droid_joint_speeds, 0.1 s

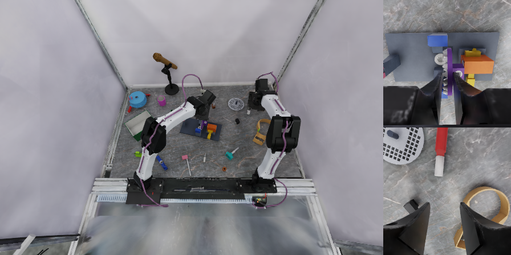R joints -3 108 86 -37 8 7, 446 -338 119, 51 -15 -85, -21 -98 5, 46. L joints -44 122 109 -50 -14 -25, 376 -21 125, 48 -13 -87, -26 -96 0, 14. Camera -173 0 971, 50 5 -87, 1 -100 -5

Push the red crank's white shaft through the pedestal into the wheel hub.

[-0.01, 0.54, 0.55, -0.12, 0.07, 0.09, 0.45, 0.00, 0.00, 0.00, 0.00, 0.00, 0.00, 1.00]
